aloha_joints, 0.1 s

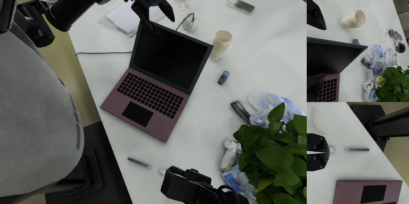R joints -91 -64 129 -106 -5 -22 47, 258 -192 78, -29 43 -86, 67 73 14, 0. L joints 0 27 14 -125 -11 55 -74, 457 264 210, 52 -59 -61, -74 -67 2, 92. Camera 205 -188 706, 15 37 -92, 93 -37 0
[0.005, 0.473, 0.249, -2.186, -0.193, 0.968, -1.288, 1.00, -1.586, -1.125, 2.249, -1.851, -0.094, -0.385, 0.812, 0.00]

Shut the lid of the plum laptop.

[-0.064, 0.515, 0.156, -2.153, -0.216, 0.990, -1.289, 1.00, -1.586, -1.125, 2.249, -1.851, -0.094, -0.385, 0.812, 0.00]
